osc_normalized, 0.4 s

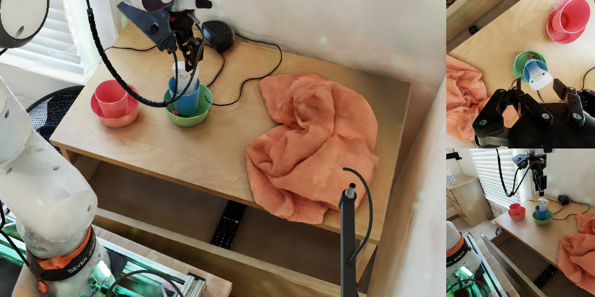R 458 -11 196, 1 1 -100, 45 89 2, 65. Camera -303 -469 1059, 54 25 -80, 42 -91 0

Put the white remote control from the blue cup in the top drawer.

[-0.009, -0.004, -0.001, 0.000, 0.000, 0.000, -0.48]
